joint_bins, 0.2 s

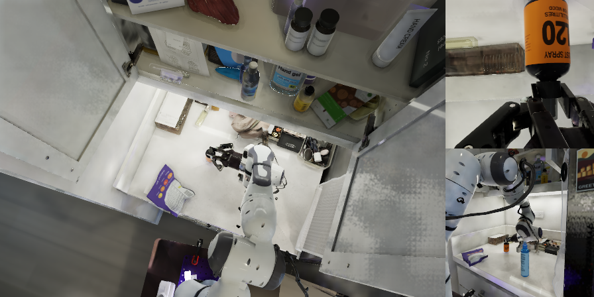R joints -30 27 22 -119 75 117 -140, 607 118 104, 26 91 -34, -96 28 4, 25. Camera 224 -11 1433, 29 6 -95, 19 -98 0

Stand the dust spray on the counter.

128 128 128 128 128 128 129 0
